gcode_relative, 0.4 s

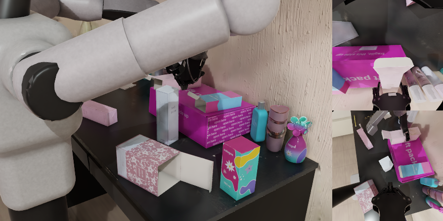R 441 34 222, 13 48 -87, 97 -26 0, 0. L 606 288 145, 44 0 -90, -1 100 0, 69. Camera -118 -704 559, 51 76 -41, 83 -56 0

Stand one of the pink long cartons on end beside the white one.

T2 G91 G1 X1.1 Y0.5 Z-2.3 A-0.3 B0.3 C-0.1 S45.5
